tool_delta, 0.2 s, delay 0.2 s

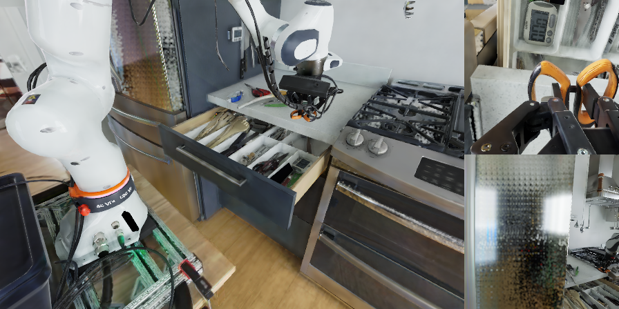R 252 360 747, 11 98 19, -83 -1 55, 28. Camera 426, -1 58 81, 100 2 0

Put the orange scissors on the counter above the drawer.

R436466526501502495472
